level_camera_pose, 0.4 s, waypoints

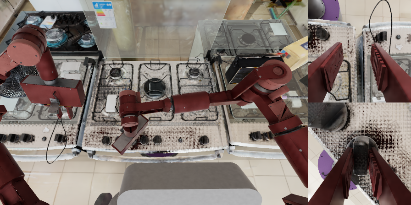R -108 718 172, -12 99 6, 62 3 79, 16. L -338 538 223, -14 94 -31, -99 -14 4, 31. Camera 756, 0 89 46, 100 0 0
R473680293488599506562503579016 L416634306486594469401486504031

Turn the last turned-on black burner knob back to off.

R473680293488599506599512498016 L416634306486594470401486504031
